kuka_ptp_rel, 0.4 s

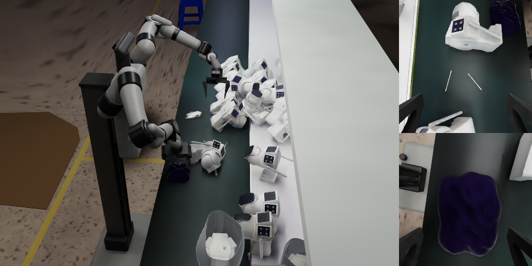R joints -54 55 -97 -134 10 45 -24, 202 -32 89, -7 33 -94, 98 20 -1, 89. L joints -56 93 -60 -113 34 -6 -67, 357 259 276, 0 -61 -80, -100 -1 0, 89. Camera 477 -1533 1278, -9 82 -56, 99 11 0

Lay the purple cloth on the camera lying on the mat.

R: PTP_REL {A1 2.87, A2 -3.22, A3 -1.65, A4 6.94, A5 -0.94, A6 -3.68, A7 2.73}
